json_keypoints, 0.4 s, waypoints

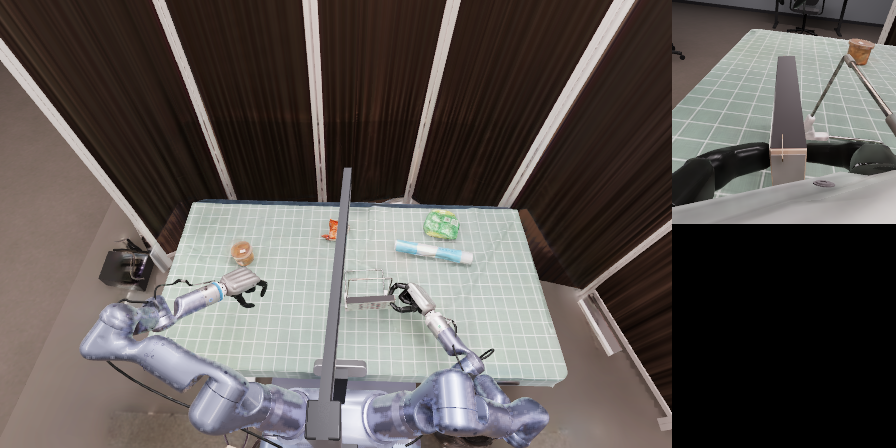R 368 -153 116, -6 95 -31, 99 9 10, 17, tips 5 103 104, -6 122 135, -12 84 79, -28 86 69, -45 90 61. L 336 274 157, -29 -41 -87, 82 -57 -1, 33, tips -6 95 117, 11 125 142, 15 85 84, 32 86 77, 52 89 73. Camera -123 -15 1269, 56 4 -82, 5 -100 -2
{"right": {"points": [374.6, -266.9, 152.7, 349.5, -154.5, 114.3, 386.2, -151.1, 117.9], "thumb": [5.4, 102.5, 103.6], "index": [-6.5, 122.1, 135.4], "middle": [-11.6, 84.0, 78.9], "ring": [-27.5, 85.8, 69.3], "little": [-44.7, 89.7, 60.9]}, "left": {"points": [371.0, 322.8, 260.8, 358.2, 258.8, 156.6, 314.5, 288.8, 157.1], "thumb": [-5.6, 95.1, 116.8], "index": [11.3, 125.0, 142.2], "middle": [15.4, 84.7, 83.5], "ring": [32.0, 85.6, 77.3], "little": [51.5, 88.9, 73.5]}}

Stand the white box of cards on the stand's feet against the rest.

{"right": {"points": [382.1, -264.2, 142.0, 365.4, -150.1, 107.4, 385.1, -148.2, 109.9], "thumb": [5.4, 102.4, 103.9], "index": [-6.5, 121.9, 135.3]}, "left": {"points": [370.4, 322.9, 260.1, 359.6, 257.5, 156.1, 312.1, 290.1, 156.5], "thumb": [-5.7, 95.4, 116.2], "index": [11.3, 123.5, 141.9]}}
